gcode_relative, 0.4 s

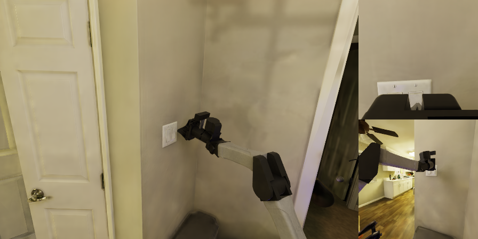R 670 -21 349, 94 26 20, 27 -96 -1, 0. Camera -40 478 634, 79 -56 -25, -57 -82 3

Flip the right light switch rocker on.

G91 G1 X10.5 Y1.3 Z-0.2
